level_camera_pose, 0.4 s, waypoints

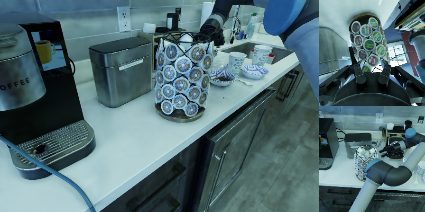R 157 184 724, -47 30 -83, 80 -25 -55, 60. Camera 402, 1 54 84, 100 -2 0
R539546431453530417580475445060

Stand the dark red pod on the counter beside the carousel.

R537547425453530417580475445060
